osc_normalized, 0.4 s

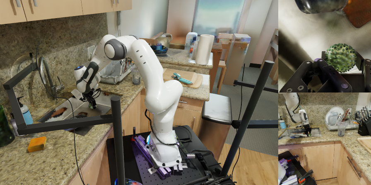R 512 378 97, 9 -15 -99, 91 41 2, 60. Camera -659 302 845, 85 -22 -49, -25 -97 1

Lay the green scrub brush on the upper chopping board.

[0.004, 0.001, -0.001, -0.005, -0.001, 0.002, 0.53]
